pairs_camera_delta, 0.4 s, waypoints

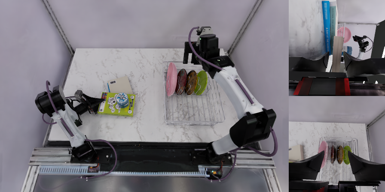R 249 -197 850, -1 -48 87, 100 -2 0, 84. L -246 38 996, 76 -52 38, 3 -56 -83, 53. Camera 928, -2 -51 -86

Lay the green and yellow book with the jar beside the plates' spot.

R: position x=+0 y=+0 z=+0 | L: position x=+16 y=-2 z=-2 rotation rx=+1.4 ry=+1.2 rz=+3.1 grip=-5
